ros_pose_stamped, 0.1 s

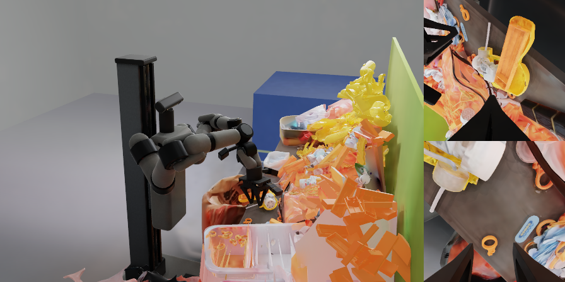R 443 -116 65, 11 -7 -99, 90 -42 13, 39. L 362 63 108, 48 -61 -63, -23 61 -76, 0. Base. Camera 867 -1566 847, -36 87 -34, 93 38 0
right_pose: {position: {x: 0.4427, y: -0.1160, z: 0.0647}, orientation: {x: 0.842, y: 0.535, z: 0.029, w: 0.057}}
right_gripper: {position: 0.0392}
left_pose: {position: {x: 0.3620, y: 0.0635, z: 0.1076}, orientation: {x: -0.211, y: 0.878, z: -0.389, w: 0.182}}
left_gripper: {position: 0.0000}
base: {forward: 0.0000, left: 0.0000, turn_left: 0.000}

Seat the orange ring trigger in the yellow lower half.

right_pose: {position: {x: 0.4336, y: -0.1401, z: 0.0654}, orientation: {x: 0.845, y: 0.531, z: 0.035, w: 0.057}}
right_gripper: {position: 0.0390}
left_pose: {position: {x: 0.3621, y: 0.0636, z: 0.1079}, orientation: {x: -0.211, y: 0.878, z: -0.389, w: 0.183}}
